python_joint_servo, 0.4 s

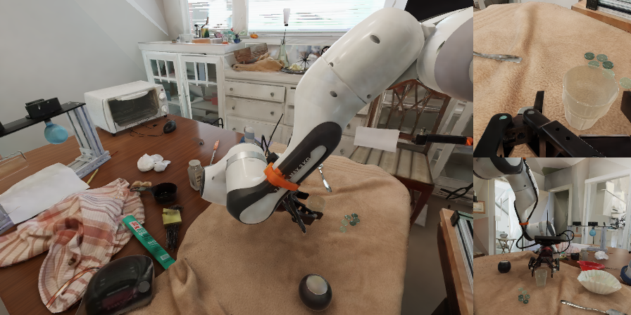R joints 12 54 3 -86 -29 78 -17, 463 -12 48, -66 -62 -43, -69 73 -1, 80. Camera 387 525 529, 45 -72 -52, -86 -52 -3
arm.servo_j([0.208, 0.947, 0.045, -1.502, -0.500, 1.365, -0.293])
arm.gripper.move(0.080)

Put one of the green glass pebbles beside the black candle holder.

arm.servo_j([0.200, 0.697, 0.060, -1.639, -0.501, 1.297, -0.366])
arm.gripper.move(0.081)
